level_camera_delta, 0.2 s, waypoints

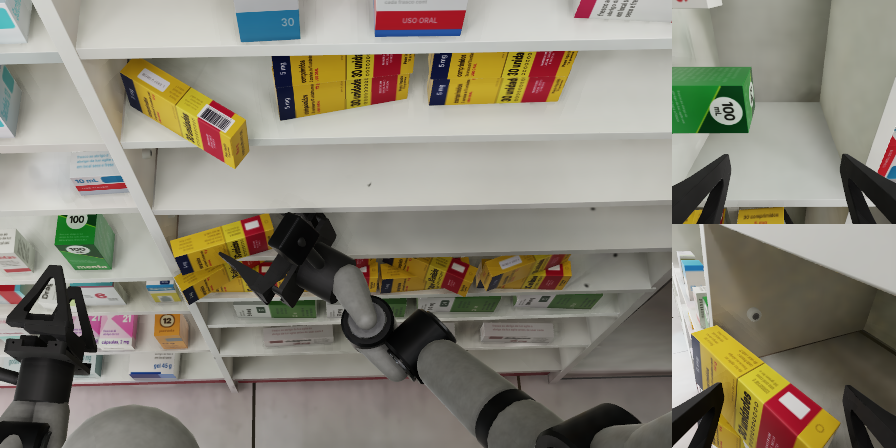R -106 908 387, -85 11 52, 51 -13 85, 78. L -309 899 314, 6 -1 100, 0 -100 -1, 70. Camera 810, 0 92 40, 100 0 0

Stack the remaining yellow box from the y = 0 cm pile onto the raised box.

R499498501500500501491 L500500500500500500499
